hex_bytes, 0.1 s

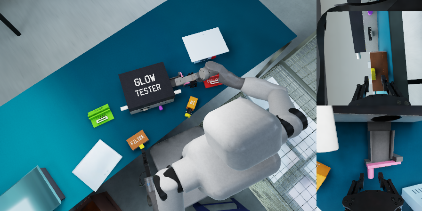R 197 1216 497, -24 95 19, -29 -26 92, 34. L -73 1223 80, -25 0 97, 0 100 0, 30. Camera 1263, 1 96 27, 100 -1 0

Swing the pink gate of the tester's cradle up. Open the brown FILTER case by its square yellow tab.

8037FF82B8008008008877FF80184E800800800975
